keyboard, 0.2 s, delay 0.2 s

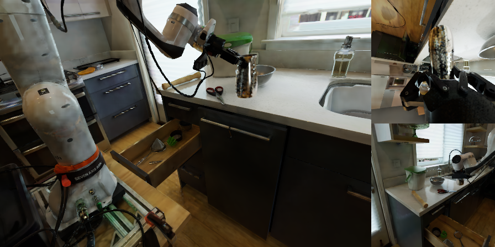R 211 190 723, 79 52 -33, 32 11 94, 69. Camera 368, -7 50 86, 99 13 0

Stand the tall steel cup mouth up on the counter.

> d21 f2 s6 i1 e1 l2 x40
